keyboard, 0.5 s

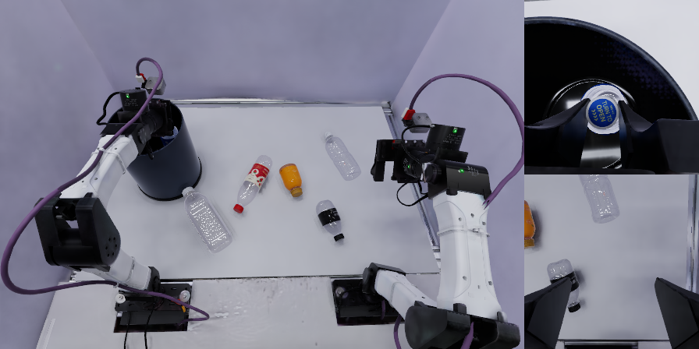R 343 599 383, -2 71 70, 100 0 3, 87. L -292 640 572, 5 56 83, 100 -1 -5, 28. Camera 856, 1 85 52, 100 -1 0

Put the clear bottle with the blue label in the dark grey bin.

L> f1 x28
